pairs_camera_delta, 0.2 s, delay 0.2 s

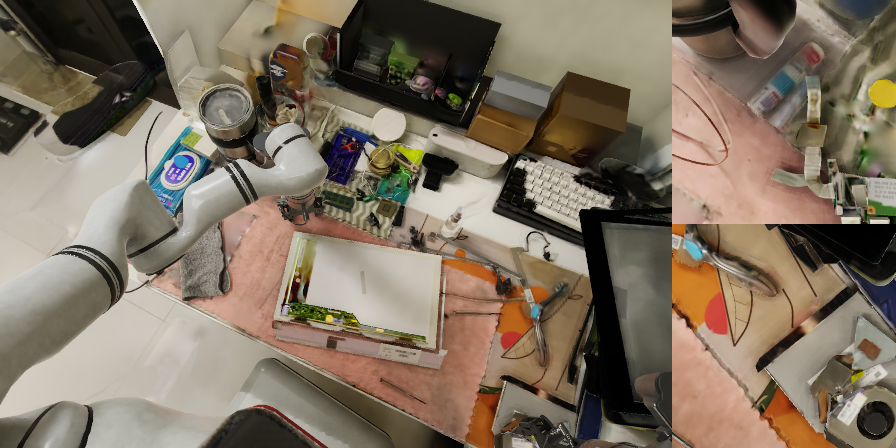R 292 323 530, -1 38 92, 48 81 -33, 40. L -72 -23 810, -4 22 98, 97 -21 9, 49. Camera 752, 0 -38 -92

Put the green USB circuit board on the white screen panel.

R: position x=+0 y=+0 z=+0 rotation rx=+0.0 ry=+0.1 rz=+0.0 grip=-1 | L: position x=-2 y=-5 z=+0 rotation rx=+0.0 ry=+0.1 rz=+0.0 grip=-29
